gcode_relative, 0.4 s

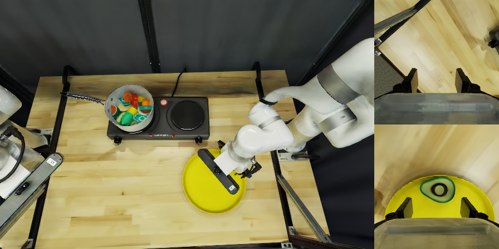R -107 -262 58, -1 1 -100, -81 -58 0, 79. L -171 308 285, 0 0 -100, 80 -60 0, 59. Camera -299 -82 886, 40 -2 -91, -4 -100 1

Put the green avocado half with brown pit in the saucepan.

T1 G91 G1 X0.0 Y-1.2 Z-22.9 A-0.2 B-0.1 C0.0 S78.8
T2 G91 G1 X0.0 Y0.0 Z0.0 A0.0 B0.0 C0.0 S59.6
